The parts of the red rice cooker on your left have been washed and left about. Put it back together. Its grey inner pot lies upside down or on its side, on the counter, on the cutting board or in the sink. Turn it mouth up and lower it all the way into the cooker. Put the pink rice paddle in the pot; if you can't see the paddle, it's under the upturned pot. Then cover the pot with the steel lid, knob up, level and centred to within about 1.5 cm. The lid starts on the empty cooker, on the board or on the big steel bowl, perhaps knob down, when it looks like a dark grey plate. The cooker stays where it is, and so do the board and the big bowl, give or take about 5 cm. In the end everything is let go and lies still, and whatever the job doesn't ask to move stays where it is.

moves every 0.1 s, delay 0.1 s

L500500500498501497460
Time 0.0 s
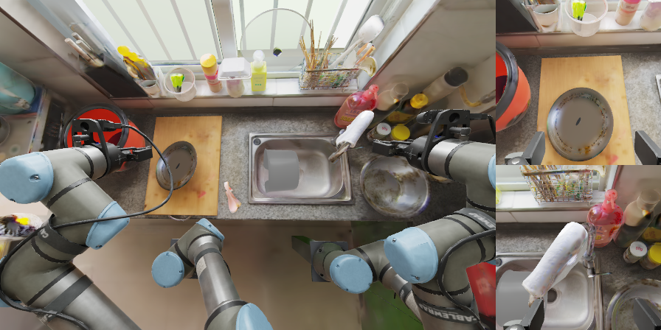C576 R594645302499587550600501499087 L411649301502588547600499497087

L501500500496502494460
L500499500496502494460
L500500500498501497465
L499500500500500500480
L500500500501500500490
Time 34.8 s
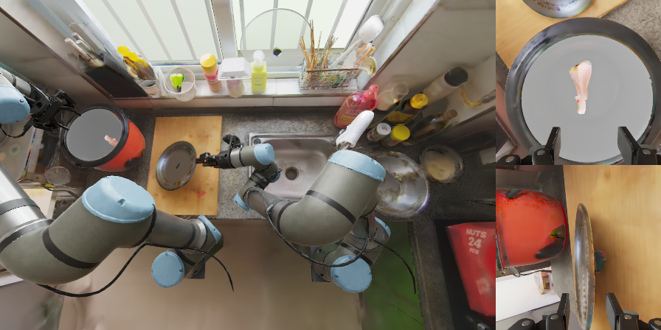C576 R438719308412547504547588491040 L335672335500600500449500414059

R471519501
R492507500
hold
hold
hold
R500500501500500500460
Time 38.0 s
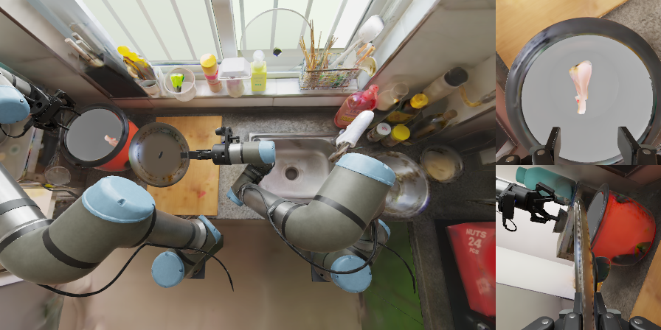C576 R434682306401516505516593532014 L335672335500600500449500414059

R500498499
hold
hold
R500500500523496499490
R500500500545493497490
R500500500562490496490
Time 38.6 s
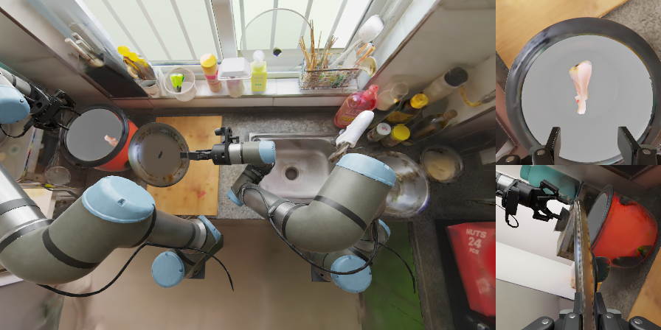C576 R434682306401516505516587546014 L335672335500600500449500414059

R501499501561491497490
R500500500562490497490
R500500500562490497490
R500500500562490496490
R500500500561490497490
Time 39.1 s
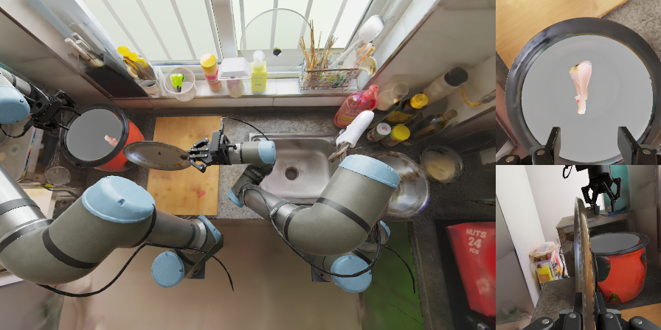C576 R434682306401516505506508600014 L335672335500600500449500414059

R500500500562490497490
R500500500562490497490
R500501501562491496490
R500500500561491497490
R500499500562490497490
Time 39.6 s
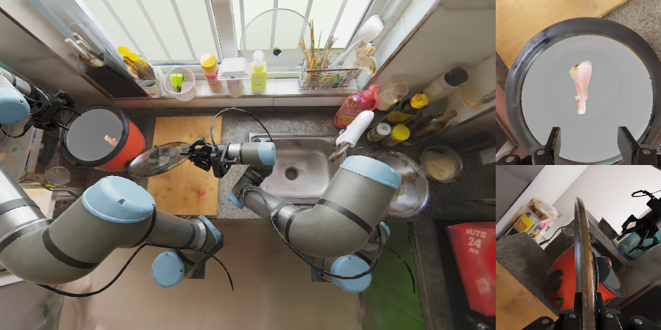C576 R434682306401516505490421561014 L335672335500600500449500414059

R500500500562490497490
R500502501539494497490
R500502501516498499490
R500502500
hold
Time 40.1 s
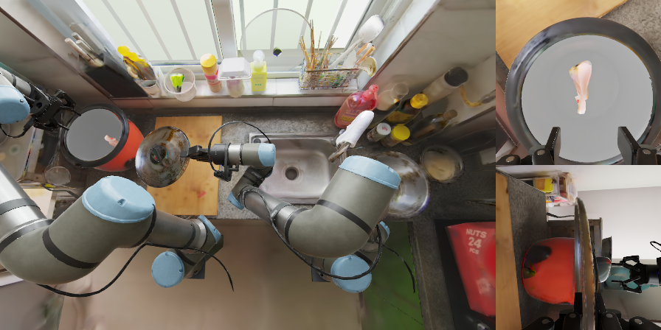C576 R434681306401516505484401501014 L335672335500600500449500414059

hold
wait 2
L517497496501503499500
L560490485501511495500
L615484467502522490500
L654485448503529486500
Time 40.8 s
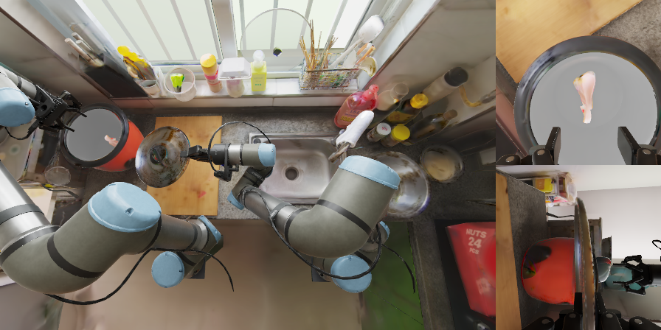C576 R434681306401516505484401501014 L347670332504600500442503418059

L606492461502520491500
L600498456502519491500
L592503454502518491500
L595504451503518491500
L543503477502508496500
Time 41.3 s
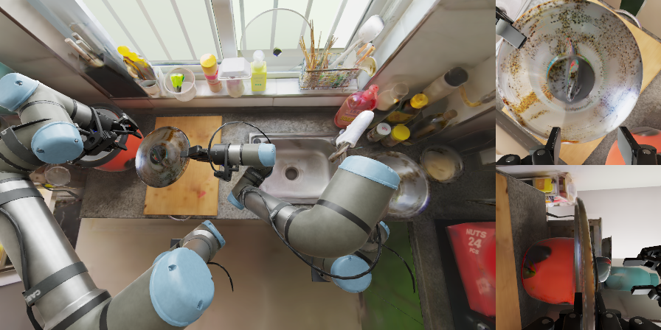C576 R434682306401516505484401501014 L400667310521598500419517444059

L510502494
hold
hold
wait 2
L503512500500502500500
L508534498501505500500
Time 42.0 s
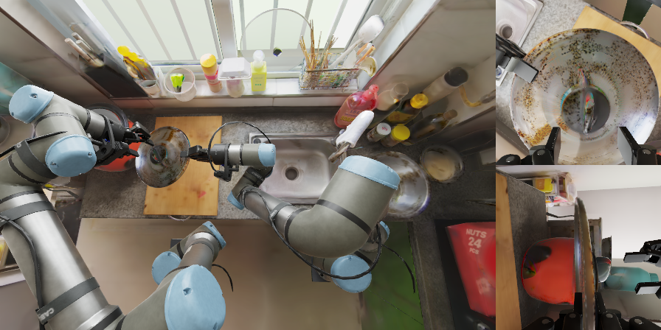C576 R434682306401516505484401501014 L407668307523597500417519447059

L511543497501506500500
L507528497501504500500
L502508499
hold
hold
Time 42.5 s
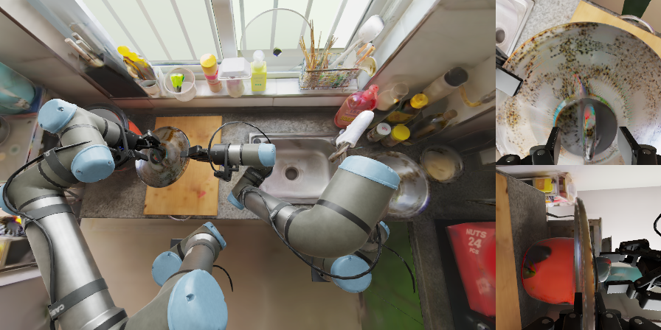C576 R434682306401516505484401501014 L409679306523597500414520452059

hold
L501500500500500500460
L501500500500500500460
L500500500500500500460
L500500500500500500460
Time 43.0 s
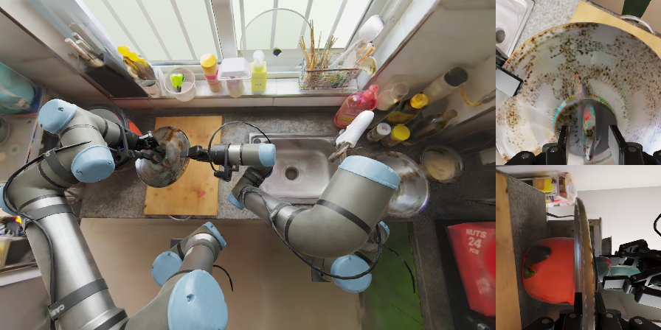C576 R434682306401516505484401501014 L410679306523597500414520452035

L500500500500500500472
L500500500500500500482
L500500500500500500486
L500500500500500500486
L500500500500500500486
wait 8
R500500500500500500540
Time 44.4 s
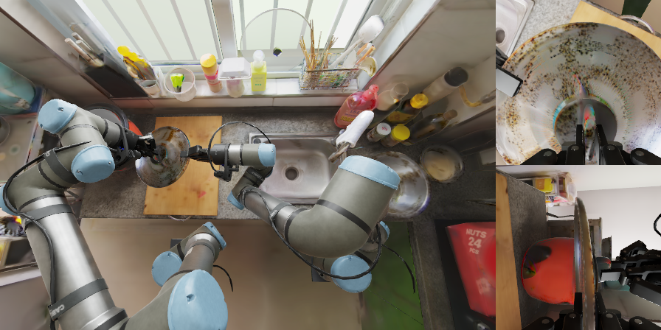C576 R434682306401516505484401501014 L409679306523597500414520452013

R500500500500500500540
R500500500500500500540
R500500500500500500536
R500500500500500500524
R500500500500500500512
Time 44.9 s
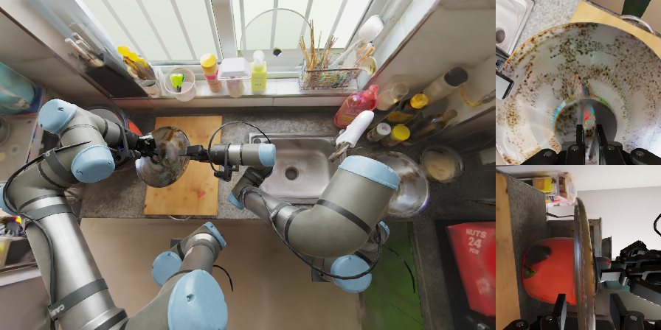C576 R434682306401516505484401501053 L409679306523597500414520452013

hold
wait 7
R506499500
R512498499
R517497500
R513496500
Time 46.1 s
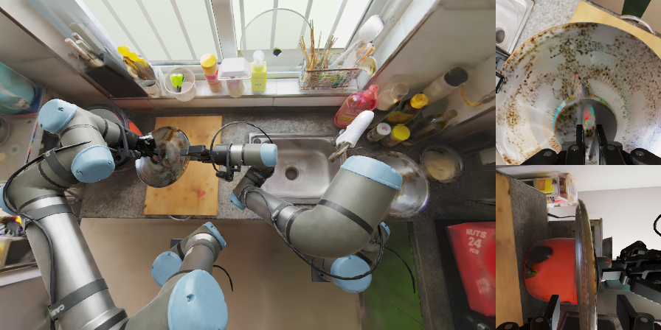C576 R436682306401516505484401501060 L409679306523597500414520452013

R513496500
R514496500
R518495500
R517495500
R517495500
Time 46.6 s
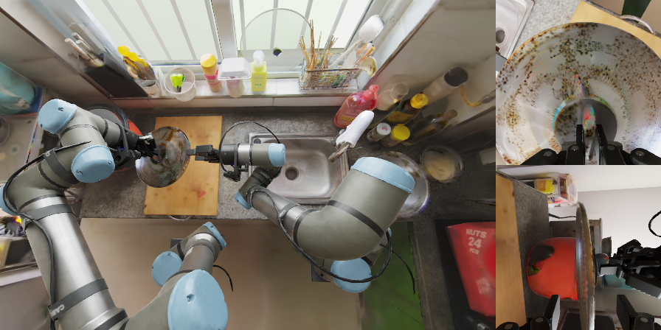C576 R442681305401516505484401501060 L409679306523597500414520452013

R517496500
R518496500
R516492500 L499497501500500501490
R513487500501502500500 L499495501500500503490
R511485500500503500500 L498492502500500505490
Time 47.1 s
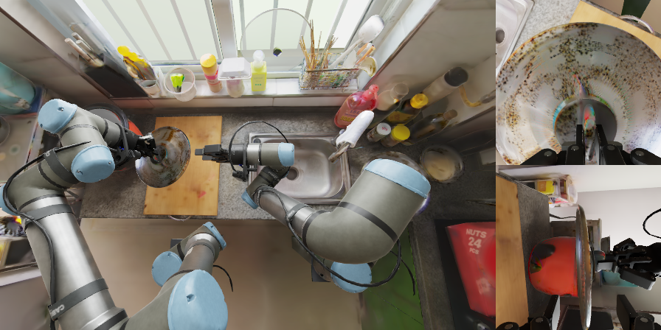C576 R449679305401516505484401501060 L409679306522598500414519452013

R511485500500504500500 L498492502500500505490
R511486500500503500500 L497491502500500505490
R511486500500503500500 L498491502500500505490
R511487500500503500500 L498492502501500505490
R509489501500503501500 L498493502501500504490
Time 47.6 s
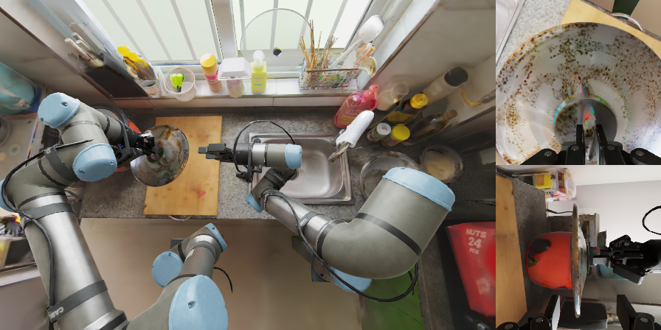C576 R454673305402516509484401502060 L408676307515599499413512452013

R507489501 L498494501501500504490
R505489501500502500500 L499495501500500504490
R505488501500502500500 L499494502500500503490
R505489501500503500500 L498494502500500503490
R504490500 L498495502
